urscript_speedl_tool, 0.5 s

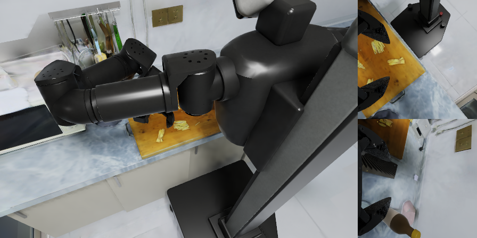R 426 650 949, -48 58 66, 80 -1 59, 92. L -89 722 553, 1 100 -1, -96 1 30, 85. Camera 865, 0 77 63, 100 0 0

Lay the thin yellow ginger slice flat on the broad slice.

speedl(in_tool([0.000, 0.000, 0.000, 0.00, 0.00, 0.00]), a=5) # right
rq_move(0) # right
speedl(in_tool([0.001, 0.002, -0.005, -0.01, 0.00, -0.01]), a=5) # left
rq_move(0) # left
